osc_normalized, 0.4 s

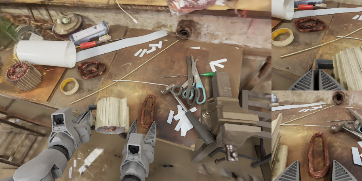R 554 -122 29, 85 -4 -52, -5 -100 -1, 63. L 570 102 78, 72 11 -68, 14 -99 -1, 7. Base. Camera 341 -201 687, 48 17 -86, 9 -99 -14

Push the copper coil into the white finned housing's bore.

[0.051, -0.030, -0.056, -0.013, -0.001, -0.006, 0.62, 0.000, 0.000, 0.000, 0.000, 0.000, 0.000, 1.00, 0.000, 0.000, 0.000]
